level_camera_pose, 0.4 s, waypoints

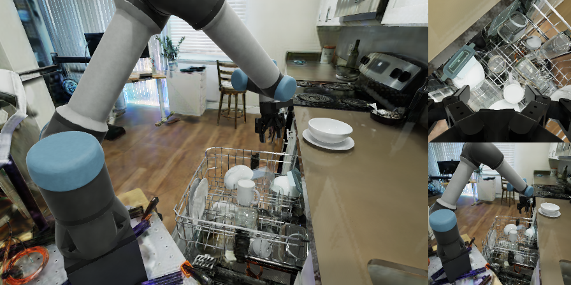R 238 403 752, 14 96 -24, -85 -1 -53, 84. Camera 435, 0 49 87, 100 -1 0
R560601438514596476415499447084

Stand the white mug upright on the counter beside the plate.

R544640436513592463421487440085
